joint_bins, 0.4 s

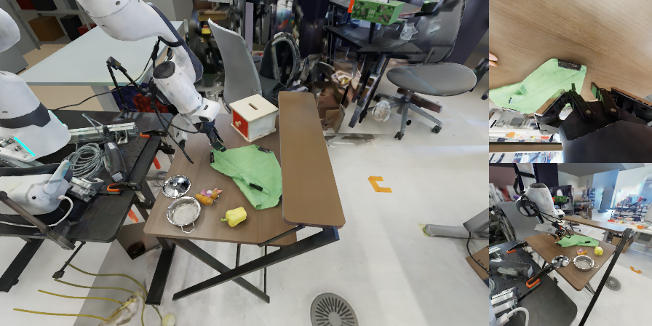R joints -8 46 27 -125 49 198 -67, 577 131 35, 36 16 -92, -41 91 0, 42. Camera 734 -503 613, -7 69 -72, 99 11 0

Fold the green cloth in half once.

126 132 130 129 126 131 128 1
